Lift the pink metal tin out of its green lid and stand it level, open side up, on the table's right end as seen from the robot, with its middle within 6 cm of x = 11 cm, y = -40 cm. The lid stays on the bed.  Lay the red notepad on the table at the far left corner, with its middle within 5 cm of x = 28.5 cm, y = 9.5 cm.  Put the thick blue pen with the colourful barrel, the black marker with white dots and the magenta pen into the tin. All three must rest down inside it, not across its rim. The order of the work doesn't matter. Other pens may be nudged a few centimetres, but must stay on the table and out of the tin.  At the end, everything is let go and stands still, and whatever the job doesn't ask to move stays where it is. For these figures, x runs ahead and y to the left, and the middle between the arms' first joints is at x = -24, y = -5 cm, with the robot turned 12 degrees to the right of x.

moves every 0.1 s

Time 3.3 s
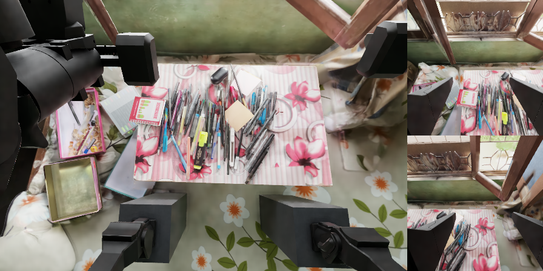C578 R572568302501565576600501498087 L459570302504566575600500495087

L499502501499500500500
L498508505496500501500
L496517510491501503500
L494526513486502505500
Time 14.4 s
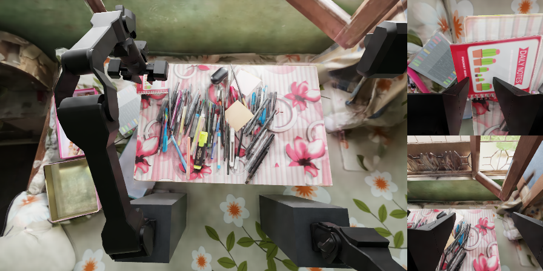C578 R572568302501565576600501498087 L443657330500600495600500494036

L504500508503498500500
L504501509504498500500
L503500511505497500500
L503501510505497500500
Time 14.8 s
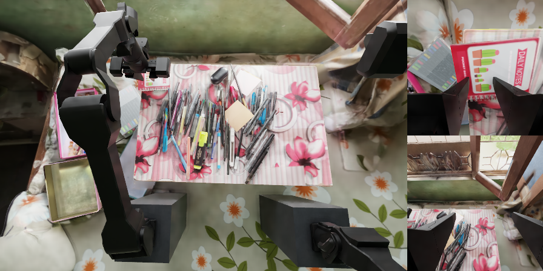C578 R572568302501565576600501498087 L444658334500600500600500497036

L502501507503498500500
L501495503
L500489501
L500488501
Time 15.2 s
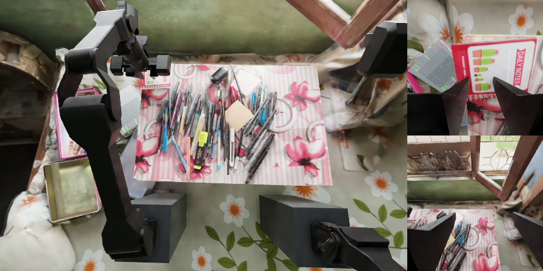C578 R572568302501565576600501498087 L445656335500600501600500498036

L501486500
L501483500
L500483498
L500488500
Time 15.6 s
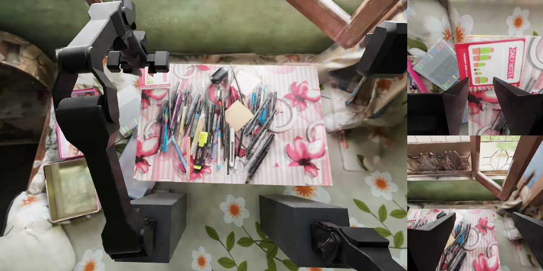C578 R572568302501565576600501498087 L445651334500600501600500498036

L500494500
L500497500
L500498500
L500497502
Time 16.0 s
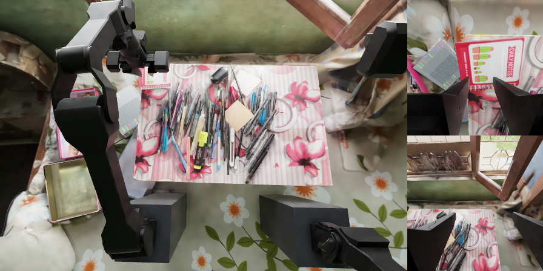C578 R572568302501565576600501498087 L445651334500600501600500498036

L500497502
L500498501
hold
hold
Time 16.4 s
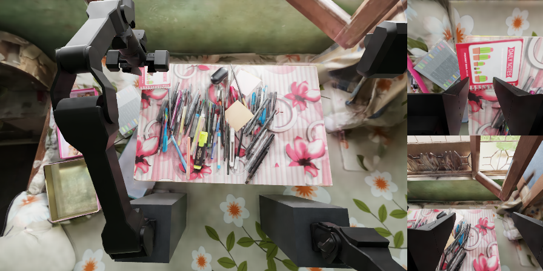C578 R572568302501565576600501498087 L445650334500600502600500498036

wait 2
L501499500
L503498496
L505497493
L508497489501501500500
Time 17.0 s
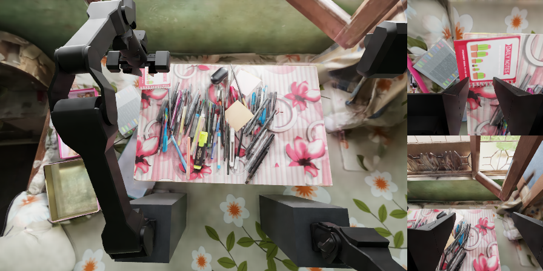C578 R572568302501565576600501498087 L446649332500600502600500498036

L510495485
L512495480
L513495476501500500500
L514495472
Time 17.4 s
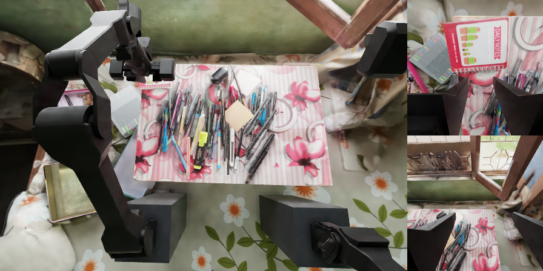C578 R572568302501565576600501498087 L450647326500600503600500497036

L514497468502500500500
L515498464
L514499461502501500500
L512500459
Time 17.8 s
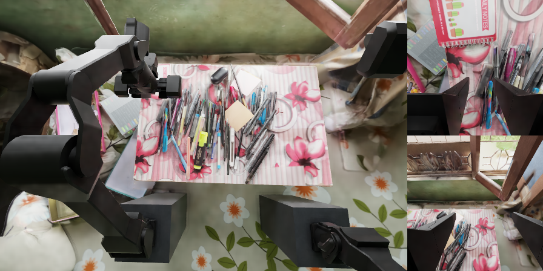C578 R572568302501565576600501498087 L457645310500600506600500496036

L511502457
L510504457501500500500
L509505458
L507506459502501500500
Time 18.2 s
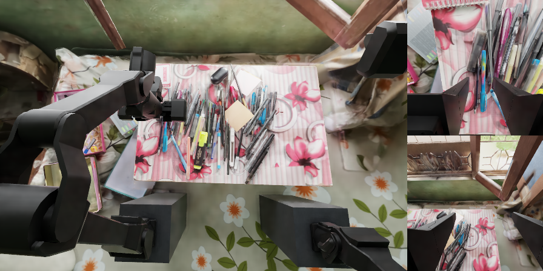C578 R572568302501565576600501498087 L460646293500600508600500496036

L505506463
L504506468
L503505474
L502504480
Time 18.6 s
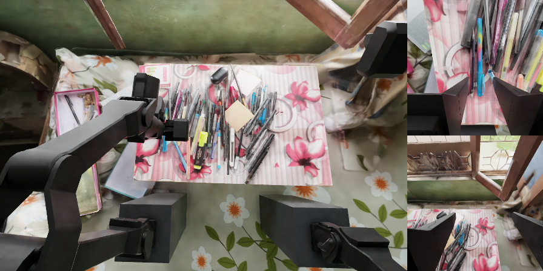C578 R572568302501565576600501498087 L462648282500600510600500495036

L501503488
L500501495
hold
hold
